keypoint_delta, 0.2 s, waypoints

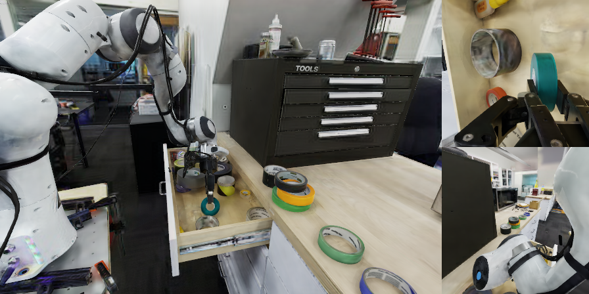R -30 489 701, 8 72 -69, -12 69 71, 21. Camera 388, 1 36 93, 100 -2 0

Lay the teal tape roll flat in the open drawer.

R505498500506504508511477477
